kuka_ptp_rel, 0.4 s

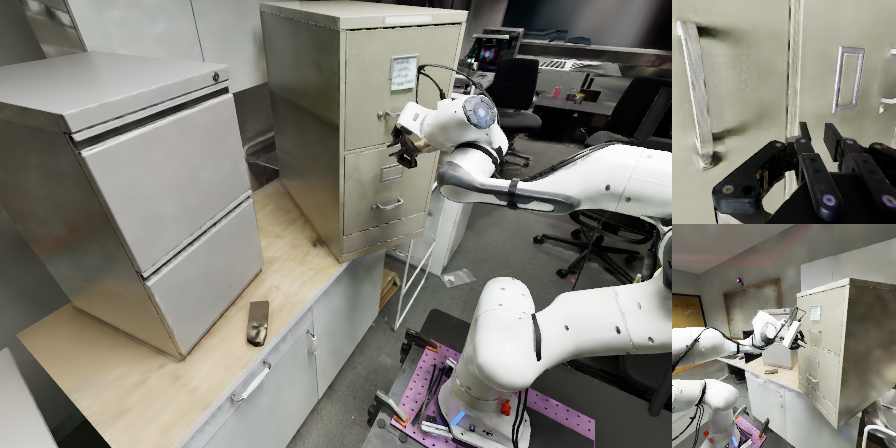R joints 8 -53 -37 -144 -60 146 -53, 414 -308 441, 69 -46 -56, -48 29 -83, 23. Camera 72 529 839, 43 -67 -60, -84 -54 0

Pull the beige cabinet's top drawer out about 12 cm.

PTP_REL {A1 2.54, A2 -1.98, A3 1.44, A4 9.31, A5 4.57, A6 -5.33, A7 -6.94}
GRIP(38.2)
